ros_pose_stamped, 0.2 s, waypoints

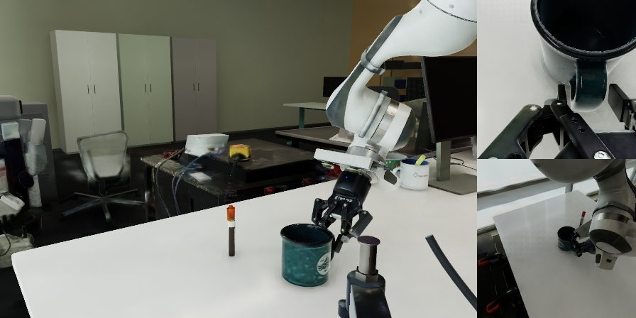R 555 -77 49, -9 64 -77, 99 13 -1, 47. Camera 12 531 408, 80 -56 -21, -57 -82 0
pose: {position: {x: 0.5550, y: -0.0765, z: 0.0490}, orientation: {x: -0.619, y: -0.706, z: -0.222, w: 0.261}}
gripper: {position: 0.0475}

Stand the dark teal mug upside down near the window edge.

pose: {position: {x: 0.5560, y: -0.0779, z: 0.0501}, orientation: {x: -0.619, y: -0.706, z: -0.224, w: 0.262}}
gripper: {position: 0.0478}
